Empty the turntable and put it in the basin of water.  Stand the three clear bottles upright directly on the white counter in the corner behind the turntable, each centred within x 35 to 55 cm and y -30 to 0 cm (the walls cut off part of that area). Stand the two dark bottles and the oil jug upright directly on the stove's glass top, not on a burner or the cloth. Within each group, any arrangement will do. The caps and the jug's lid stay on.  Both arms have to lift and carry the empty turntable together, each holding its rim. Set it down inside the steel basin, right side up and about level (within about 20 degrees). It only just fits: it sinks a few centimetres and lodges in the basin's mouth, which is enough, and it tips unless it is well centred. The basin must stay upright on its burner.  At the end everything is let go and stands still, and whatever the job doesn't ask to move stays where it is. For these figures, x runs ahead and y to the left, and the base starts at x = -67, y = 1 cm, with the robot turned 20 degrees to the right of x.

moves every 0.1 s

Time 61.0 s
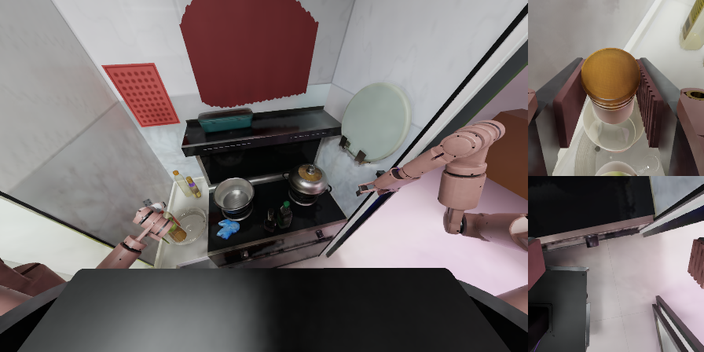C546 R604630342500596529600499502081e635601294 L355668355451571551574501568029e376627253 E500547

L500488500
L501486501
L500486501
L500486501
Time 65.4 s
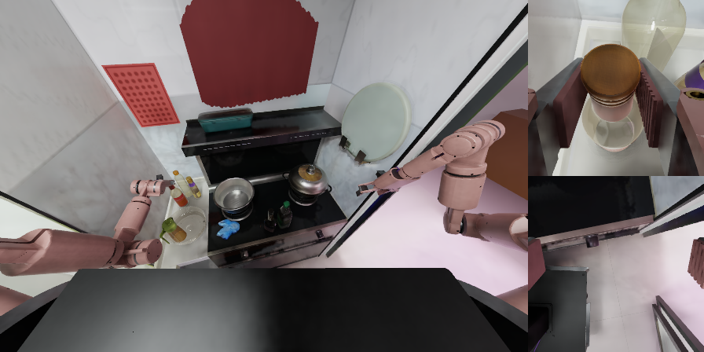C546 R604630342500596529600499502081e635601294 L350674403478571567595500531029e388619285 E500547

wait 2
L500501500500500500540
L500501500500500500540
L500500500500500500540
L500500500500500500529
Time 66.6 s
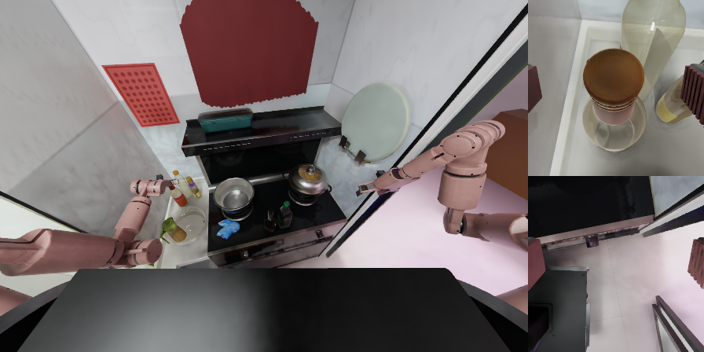C546 R604630342500596529600499502081e635601294 L350673403478571567595500532080e388619284 E500547

L501489495
L502487495
L503488494
L503488494
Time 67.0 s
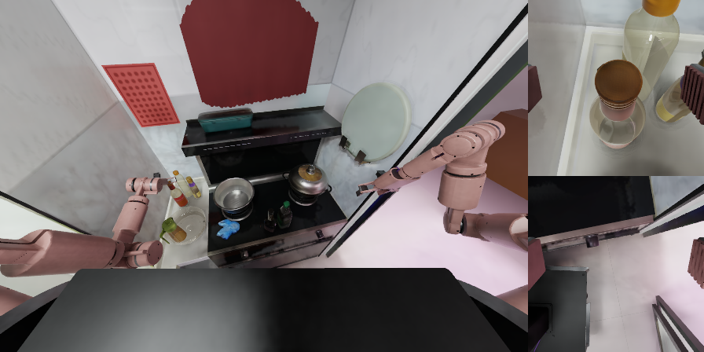C546 R604630342500596529600499502081e635601294 L350668401477571567595500532080e389620284 E500547

L502488495
L501491497
L501496499
hold
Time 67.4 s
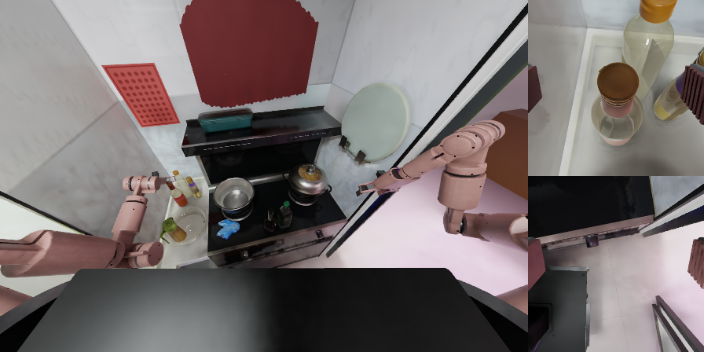C546 R604630342500596529600499502081e635601294 L351665400477571567595500532080e389620283 E500547

hold
hold
L502501497e500502495
L509503488500502503500e499507484
L519505476499505505500e499512469
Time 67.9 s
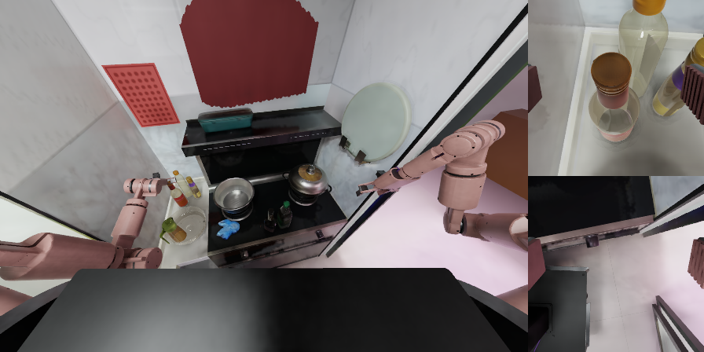C546 R604630342500596529600499502081e635601294 L354665396477570568596503529080e389622278 E500547

L530507464499507505500e498514457
L537507457499507503500e498513449
L542507451499507500500e499509446
L542504449500506497500e500505445
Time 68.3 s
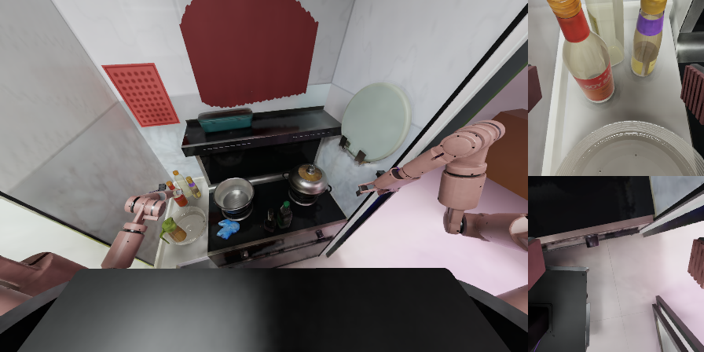C546 R604630342500596529600499502081e635601294 L369666378482569570598505519080e388627258 E500547

L537503451499504496500e501501450
L528501460499502496500e501499461
L516500476500501496500e501498476
L506501490e500499490
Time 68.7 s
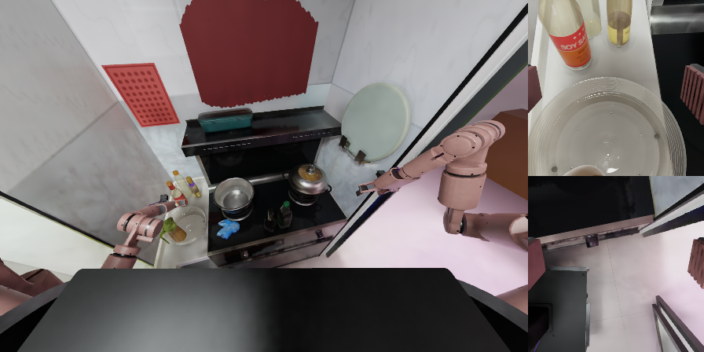C546 R604630342500596529600499502081e635601294 L379667364488571570599501517080e388627244 E500547

L500501497
hold
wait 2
L498502496e497499496
L491507485500501502500e489497481
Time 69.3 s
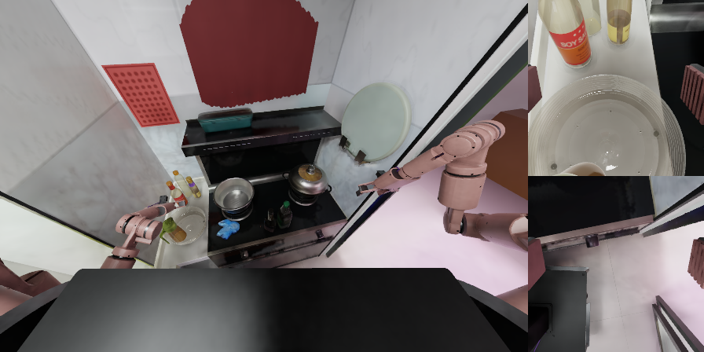C546 R604630342500596529600499502081e635601294 L378667362488570570599500516080e386626240 E500547

L484513471501502503500e479492463
L482517458500504502500e471484449
L484518448499505501500e467476443
L489515446499505500500e468469443
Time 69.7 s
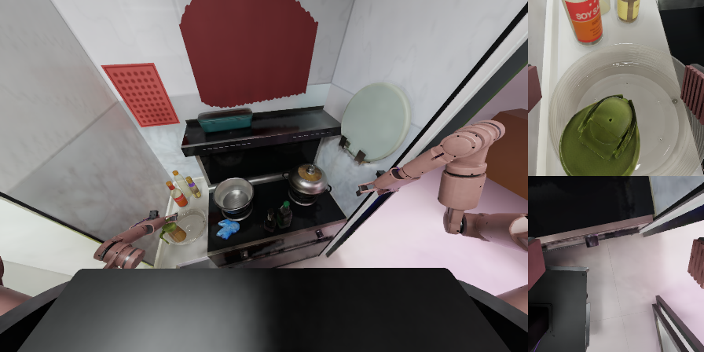C546 R604630342500596529600499502081e635601294 L372673345491569572599502511080e375619221 E500547

L495512447498506499500e473466450
L499508456498505499500e479469461
L500505471498503499500e487480477
L500502488e495492492
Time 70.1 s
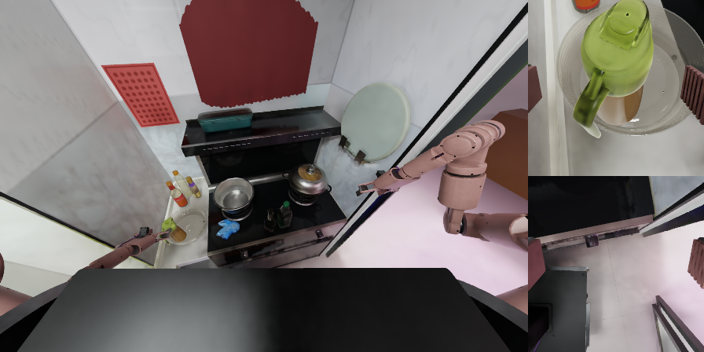C546 R604630342500596529600499502081e635601294 L371676330496571570600501505080e367608207 E500547

L499500498
hold
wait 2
L501507507e500506507
L502522522e500517524
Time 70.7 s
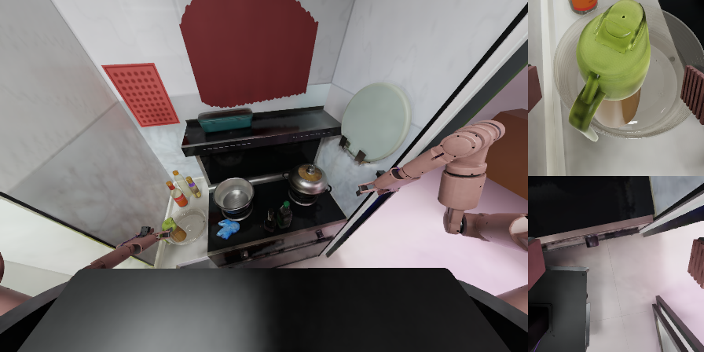C546 R604630342500596529600499502081e635601294 L371678333497571571600500504080e367610209 E500547

L500530535e500524536
L498522532e500519531
L499507516e500508515
L500500504
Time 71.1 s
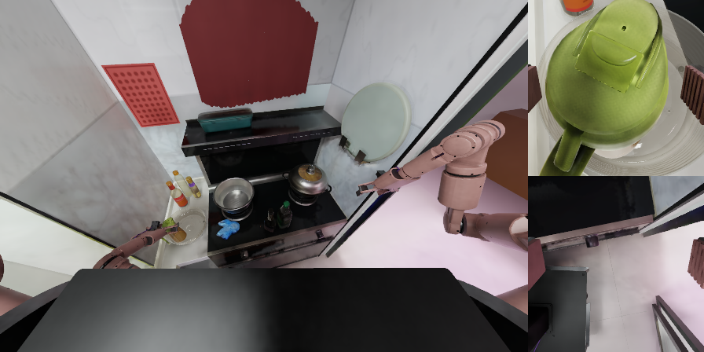C546 R604630342500596529600499502081e635601294 L371686342497571571600500504080e367616219 E500547

hold
hold
hold
L500500500500500500460
L500500500500500500460
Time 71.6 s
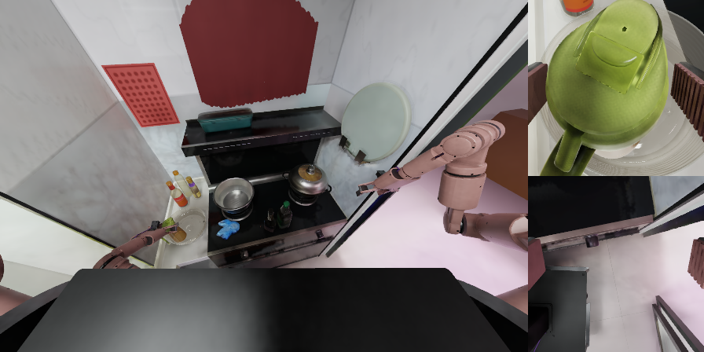C546 R604630342500596529600499502081e635601294 L371686342497571571600500504065e367616219 E500547

L500500500500500500460
L500500500500500500460
L500500500500500500460
L500500500500500500460
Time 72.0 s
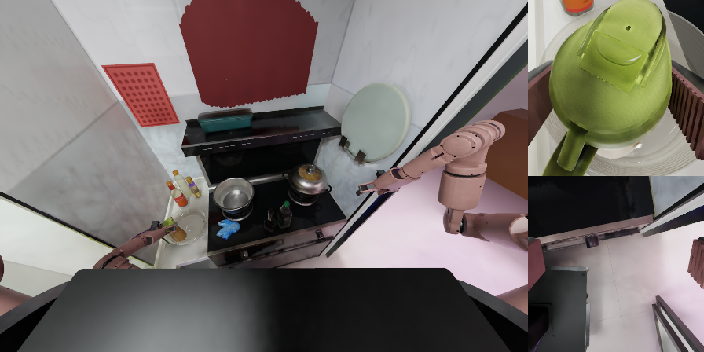C546 R604630342500596529600499502081e635601294 L371686342497571571600500504059e367616219 E500547

L500494500
L500488500
L500486500
L500487500
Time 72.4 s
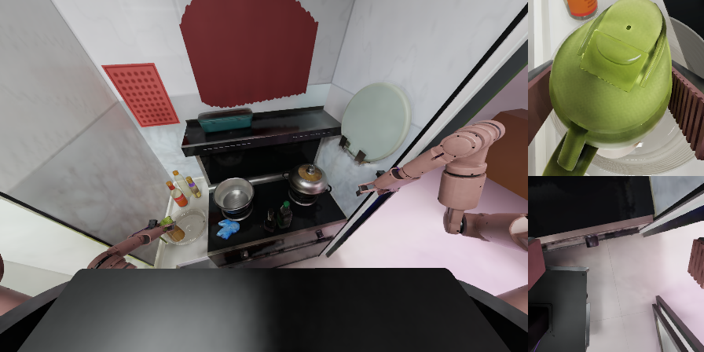C546 R604630342500596529600499502081e635601294 L370681342496571570600501505059e365615218 E500547

L500486500
L501485500
L501485500
L500486501
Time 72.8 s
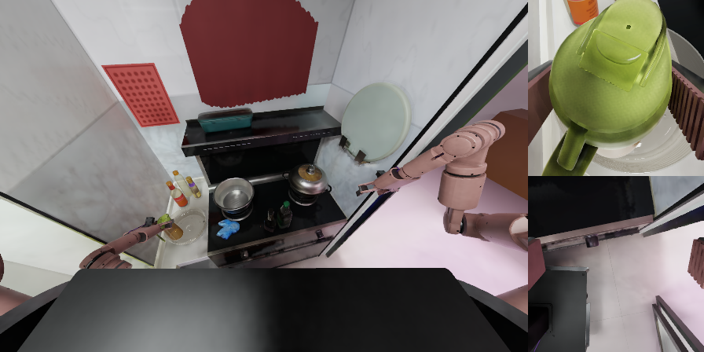C546 R604630342500596529600499502081e635601294 L371675341496571570600501505059e363614218 E500547

L500486501
L500486500
L500486500
L500486500
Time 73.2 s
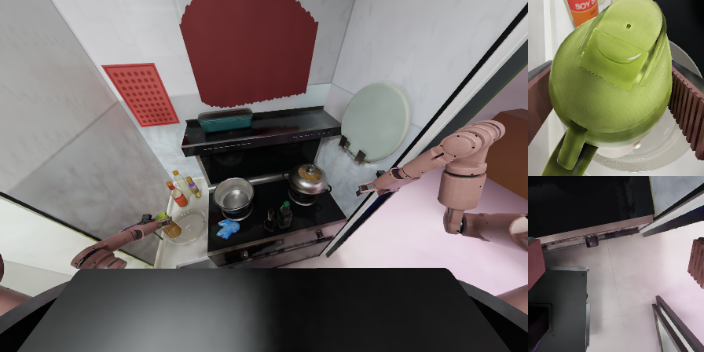C546 R604630342500596529600499502081e635601294 L370669342496571570600501505059e361614219 E500547

L501486501
L501485501
L500485501
L500487500
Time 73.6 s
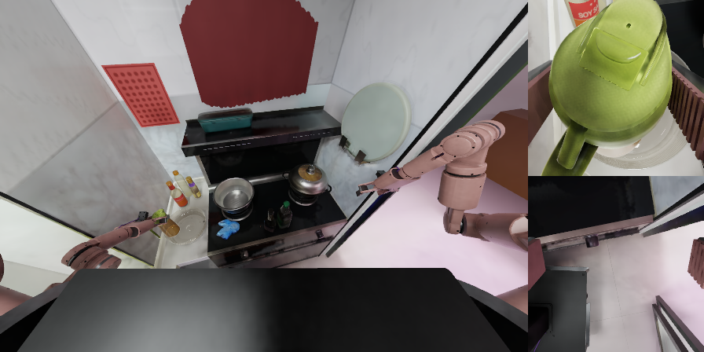C546 R604630342500596529600499502081e635601294 L370664341496571570600501505059e360614219 E500547

L500492500
L500498500
hold
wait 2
L510503502499502500490e503504504
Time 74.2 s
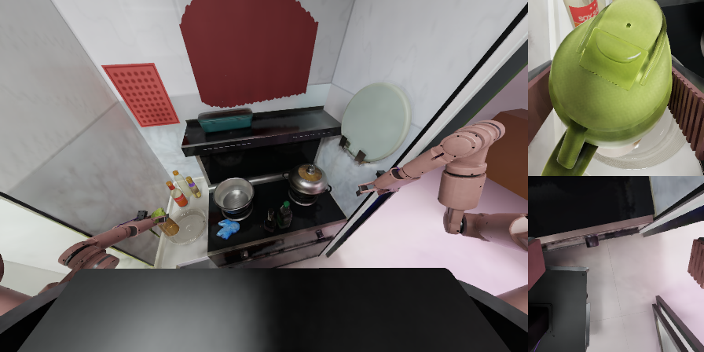C546 R604630342500596529600499502081e635601294 L371663341497571570600501504059e360615221 E500547

L536510505498508499490e510511512
L569514509497517498490e519518521
L594513510497524498490e526522530
L611504510499528497490e531522536
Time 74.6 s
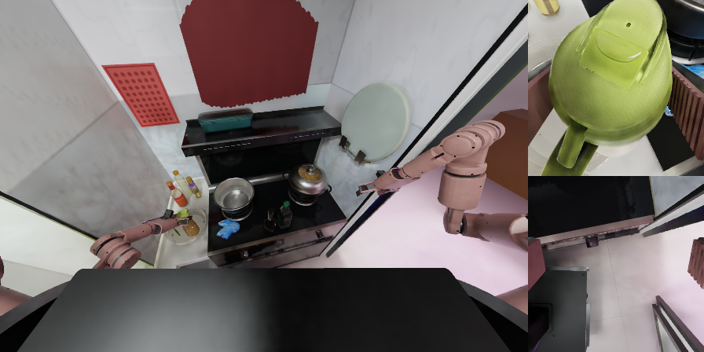C546 R604630342500596529600499502081e635601294 L403669344517575564597499475059e368621230 E500547

L619494506501531498490e533520539
L610485502504530499490e532515537
L585482498505524500490e526509528
L553486497503515500490e517505519
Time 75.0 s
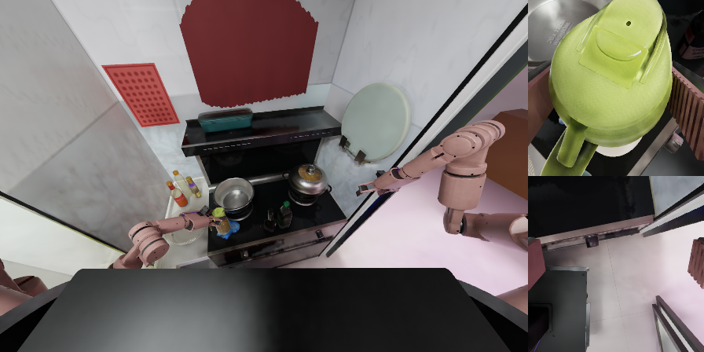C546 R604630342500596529600499502081e635601294 L442665343540572556581500441059e380627242 E500547

L521493499501506500490e507502508
L504498501
hold
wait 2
L506502501501502500490e501500501
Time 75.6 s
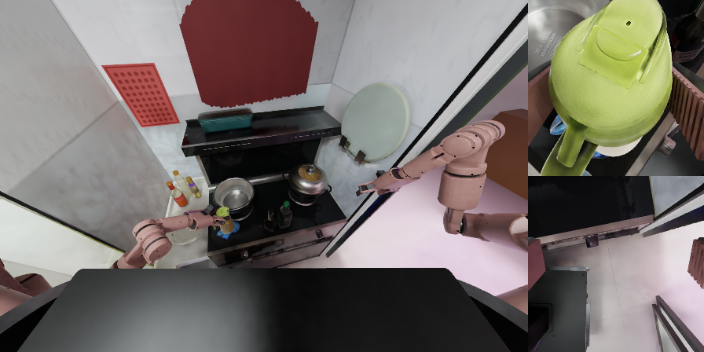C546 R604630342500596529600499502081e635601294 L448663343544572554577501437059e382627245 E500547

L522509503501507500490e503501510
L540519503501512500490e505502521
L552525505501516500490e507502530
L554531505500518501490e509501537
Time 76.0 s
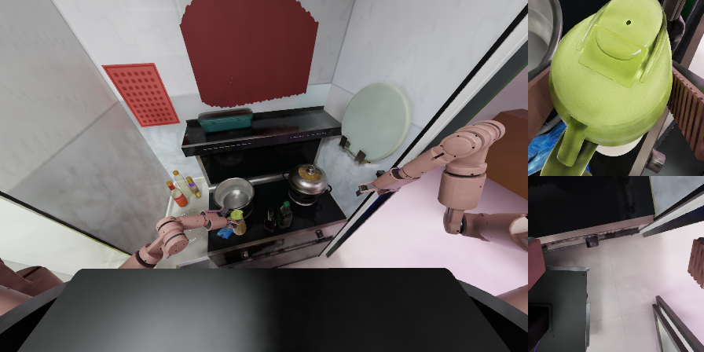C546 R604630342500596529600499502081e635601294 L466672343554571545563501422059e384628253 E500547

L549530508500516500490e510499539
L541530509499513500490e510497537
L532525510500510500490e509495533
L522518510500507500490e507495526
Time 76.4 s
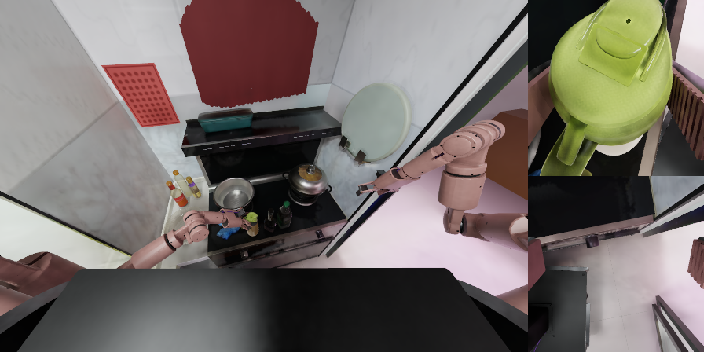C546 R604630342500596529600499502081e635601294 L482685346561572534548501412059e388627267 E500547

L511512506499504500490e504497516
L503503503e501499505
hold
hold
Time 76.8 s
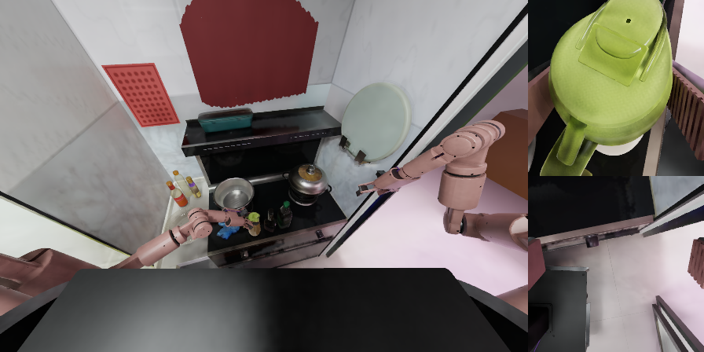C546 R604630342500596529600499502081e635601294 L484686347562572532546500411059e389626271 E500547

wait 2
L500506500e500500499
L500517500e501500499
L500519500e501500499
L499509500e500500500
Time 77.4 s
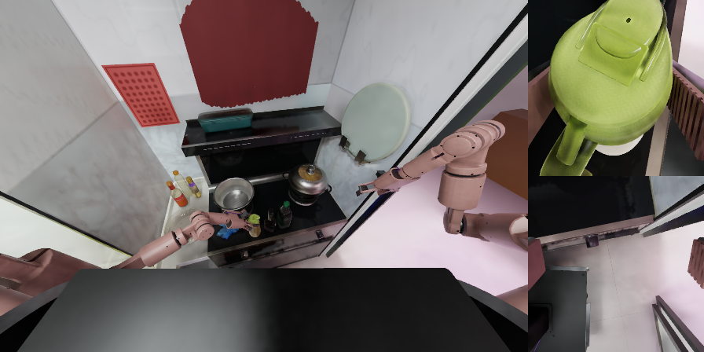C546 R604630342500596529600499502081e635601294 L484691347562571532546500411059e390626271 E500547

hold
hold
hold
hold
L500500500500500500523
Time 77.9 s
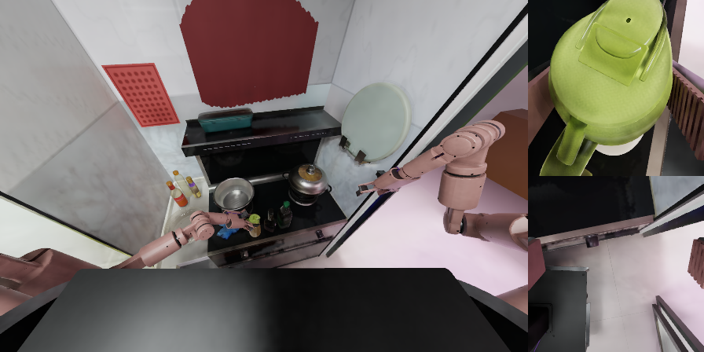C546 R604630342500596529600499502081e635601294 L484691347562571532546500411059e390626271 E500547

L500500500500500500523
L500500500500500500521
L500501500500500500506
hold
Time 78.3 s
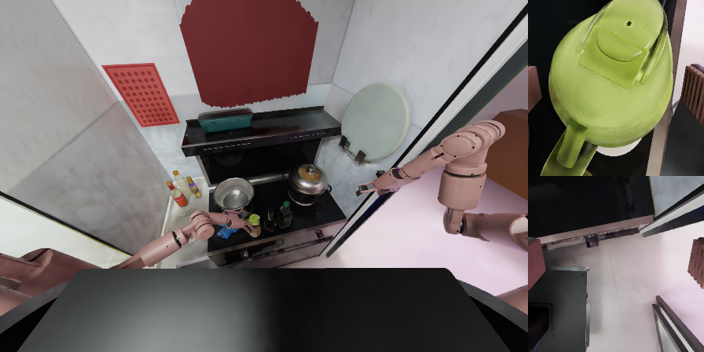C546 R604630342500596529600499502081e635601294 L484691347562571532546500411080e390626271 E500547

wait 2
L499494499
L498488499
L498487499
L497487499
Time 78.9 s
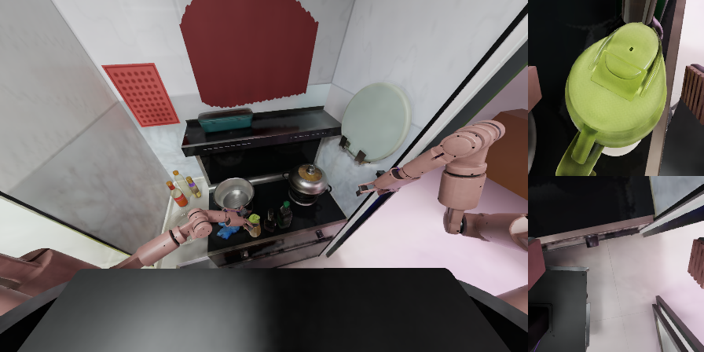C546 R604630342500596529600499502081e635601294 L483686348563571532546500411080e389626270 E500547

L497486498
L498486498
L498488498
L497488499
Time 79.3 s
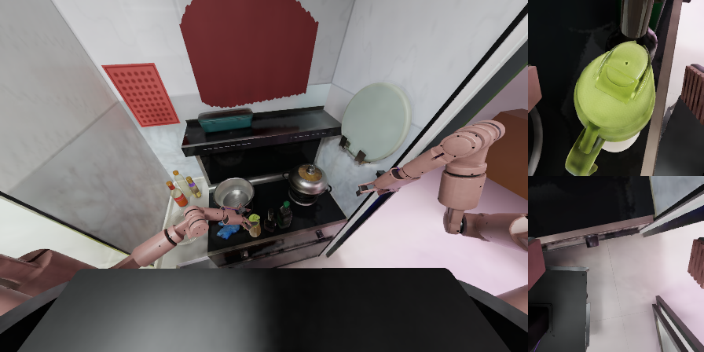C546 R604630342500596529600499502081e635601294 L482680347563571532546500411080e388626270 E500547

L497487499
L498486499
L498486499
L498486498
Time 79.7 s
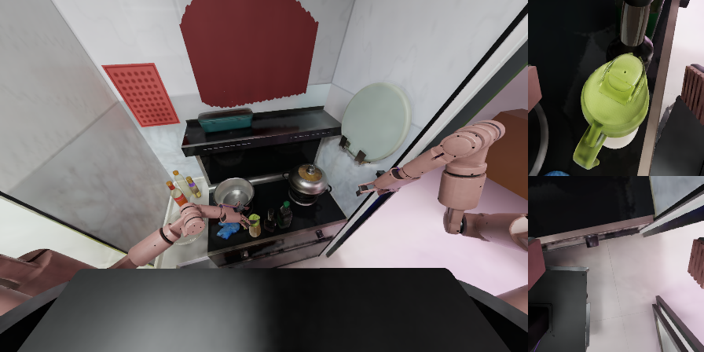C546 R604630342500596529600499502081e635601294 L481675346563571532546500411080e387626270 E500547

L498487498
L498488499
L499494500
hold
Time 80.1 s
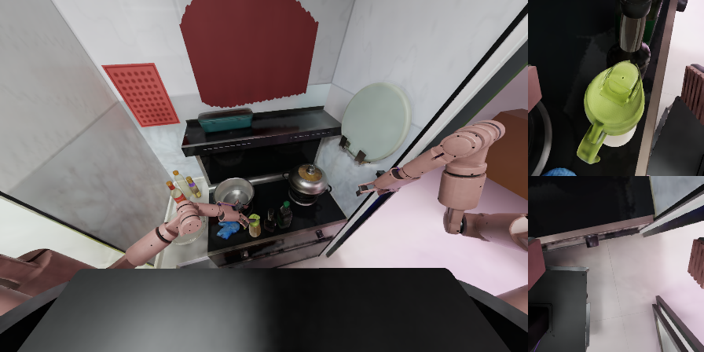C546 R604630342500596529600499502081e635601294 L481671346563571532546500411080e387626270 E500547

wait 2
B501501506
B501501512
B501502517
B500502519
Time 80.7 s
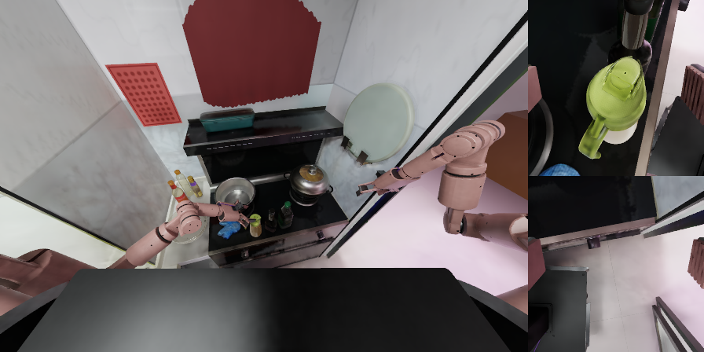C546 R603630343500596529600499503081e634601295 L480671346563571533546500411080e386626270 E500547

B500503520
B500503521
B500503521
B500503521
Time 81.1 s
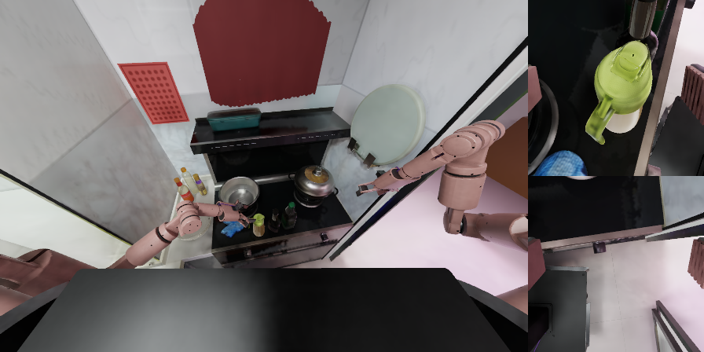C546 R606629343499596529600499507081e639600297 L482669341561571535550500413080e392624262 E500547

B500502521
B500502521
B500503521
B500503521
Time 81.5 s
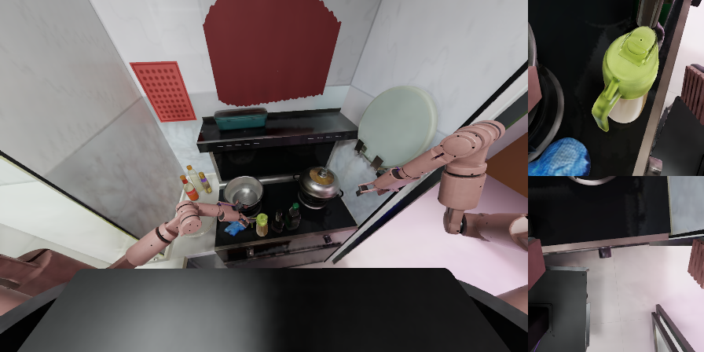C546 R606629343499596529600499507081e639600297 L482669341561571535550500413080e392624262 E500547

B500503521
B500503521
B500502521
B500502521
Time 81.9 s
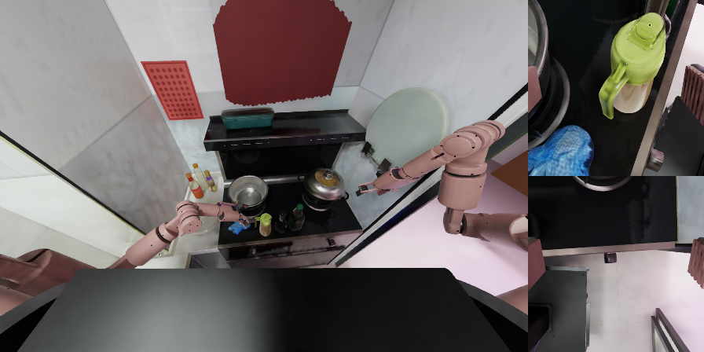C546 R609629346500596529600499505081e641600299 L485669347562571534548500412080e393624269 E500547

B500502520
B500503520
B500503521
B500503521
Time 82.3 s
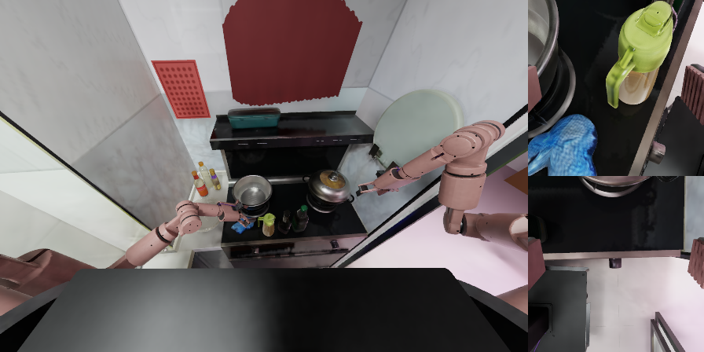C546 R609629346500596529600499505081e641600299 L485669347562571534548500412080e393624269 E500547

B500503521
B500502521
B500502521
B500502521
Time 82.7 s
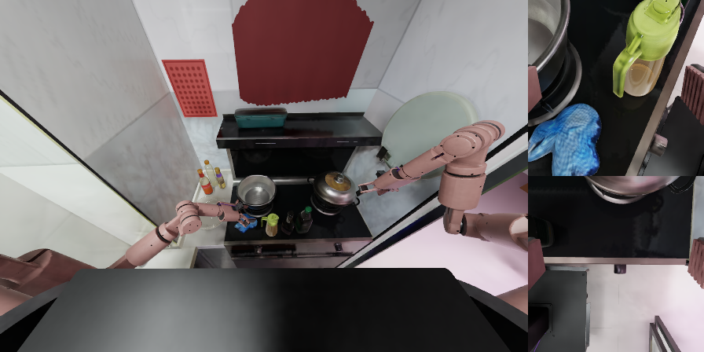C546 R608628347499596529600499505081e640599300 L484668347562571534549500413080e393624268 E500547

B500503521
B500503521
B500503521
B500502521
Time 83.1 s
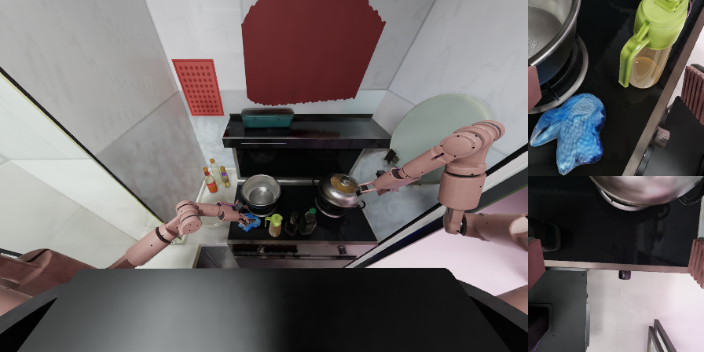C545 R608627348500596529600499505081e640598301 L484667349562571534548500412080e392623271 E500547

B500502521
B500502521
B500503521
B500503521
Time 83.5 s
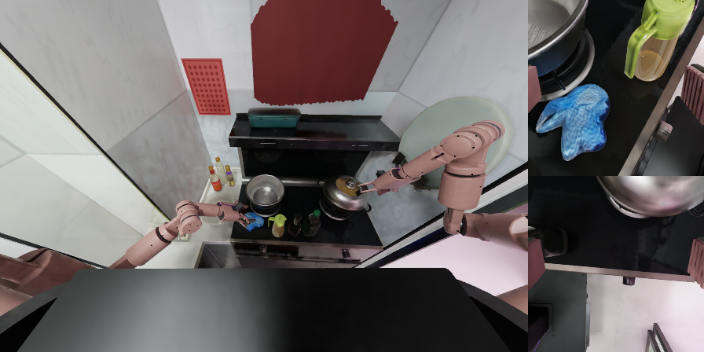C545 R608627348500596529600499505081e640598301 L484667349562571534548500412080e392623271 E500547

B499503521
B499502521
B499502521
B499502520
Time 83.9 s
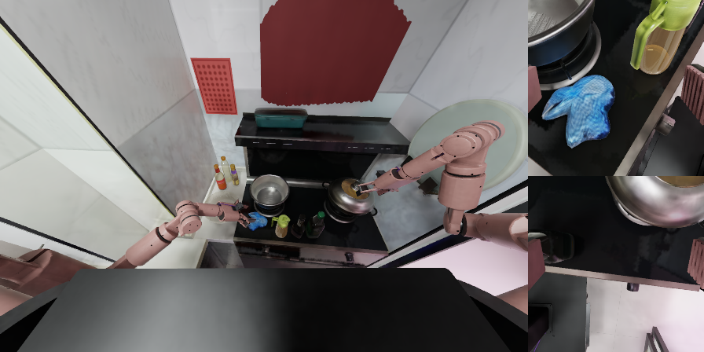C546 R610634349500596529600499504081e642605302 L486675350562571534548500412080e394630272 E500547

B499503520
B499503521
B499503521
B499502521
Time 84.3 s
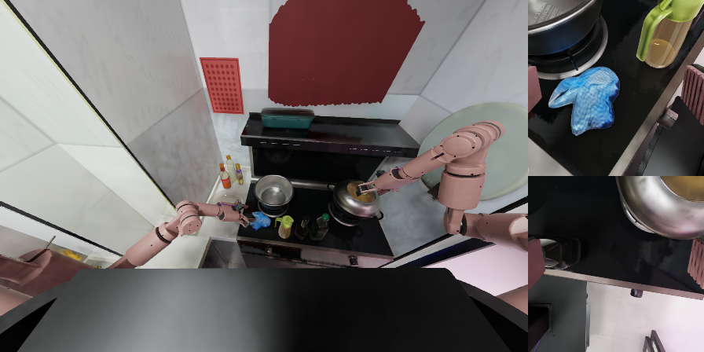C546 R610634349500596529600499504081e642605302 L486675350562571534548500412080e394630272 E500547

B499502521
B498502521
B498503521
B498503521
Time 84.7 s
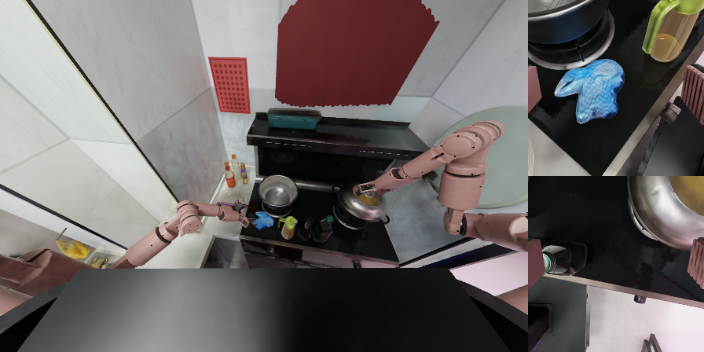C546 R609634349500596529600499505081e641605302 L486675350562571534548500412080e394630272 E500547

B498503521
B498502521
B499502521
B499502521
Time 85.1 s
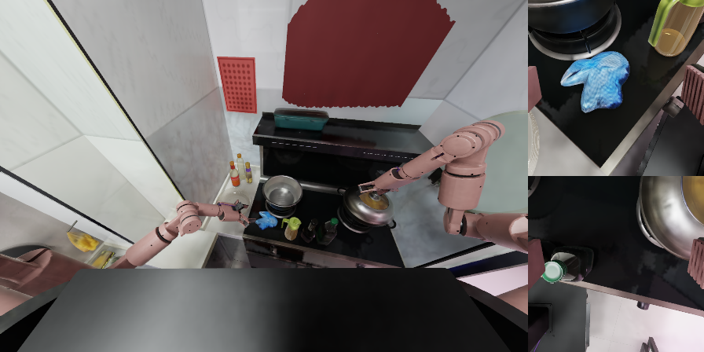C545 R609630347500596529600499504081e640601300 L485670349562571534548500412080e393626272 E500547

B499503520
B498503520
B498503521
B498503521
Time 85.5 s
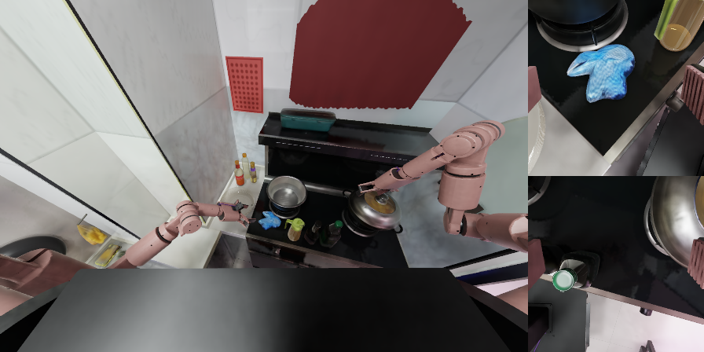C545 R609630347500596529600499504081e640601300 L485670349562571534548500412080e393626272 E500547

B498503521
B499503521
B499502521
B499502521
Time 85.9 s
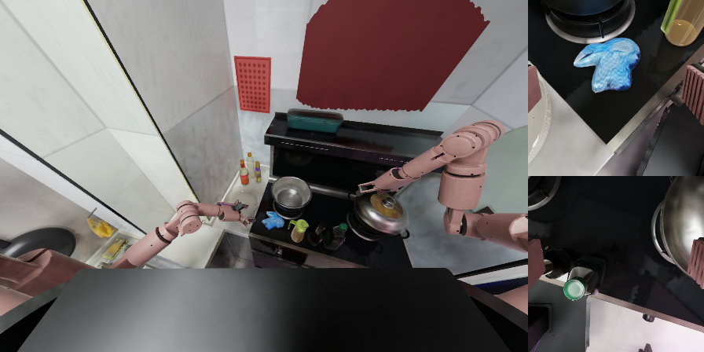C546 R609630347499596529600499506081e641600300 L485670346562571535549500413080e394625267 E500547

B498502521
B498503521
B498503521
B498503521
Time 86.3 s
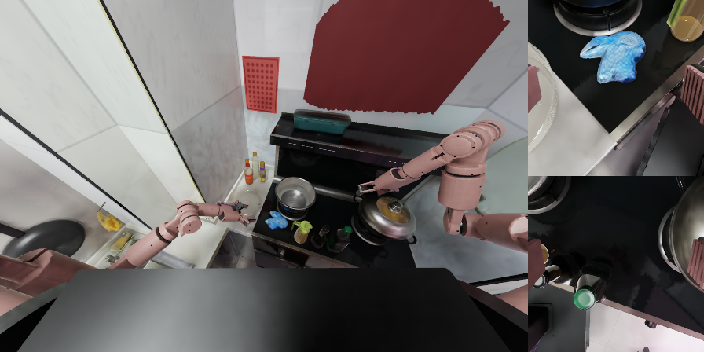C546 R610630346500596529600499505081e642600299 L486670346562571534549500413080e394625268 E500547

B499503521
B499503521
B499503521
B498503521
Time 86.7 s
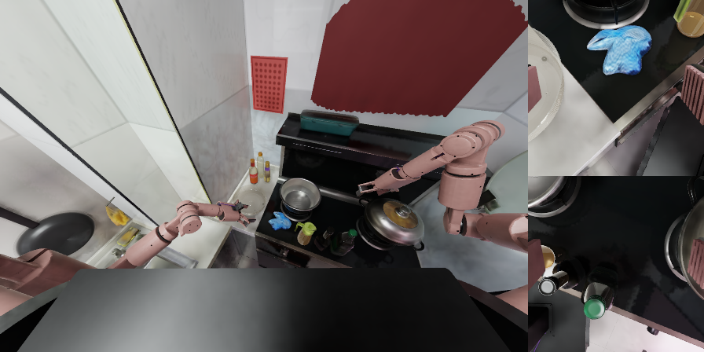C547 R607632345499596529600499506081e639603298 L484672345562571534549500413080e392628266 E500547

B498502515
B499501509
hold
hold
